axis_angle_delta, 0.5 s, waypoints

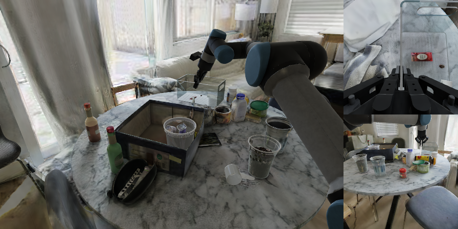R 918 -260 124, 34 14 -93, 38 -93 -1, 4. Camera 107 520 520, 71 -53 -46, -61 -79 -3

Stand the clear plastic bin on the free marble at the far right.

position: 0.1 -0.1 -0.9; rotation: -0.73 -0.68 0.01 0.2; gripper: 0.0
